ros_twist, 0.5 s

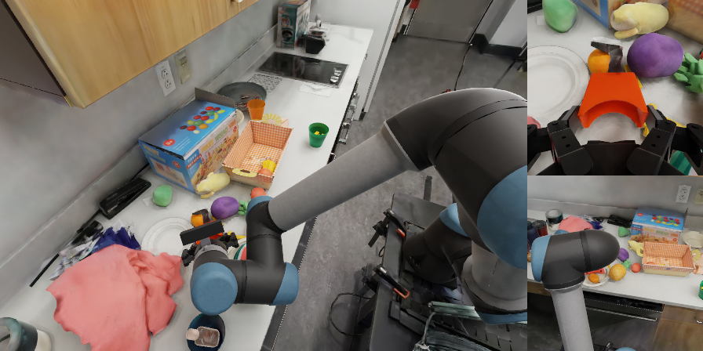R 603 245 52, 47 -53 -71, -72 -69 4, 72. Camera 342 486 685, 26 -62 -74, -92 -39 0

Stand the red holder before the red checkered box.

twist: {linear: {x: -0.111, y: -0.157, z: 0.129}, angular: {x: -0.58, y: 0.78, z: 0.96}}
gripper: {position: 0.032}
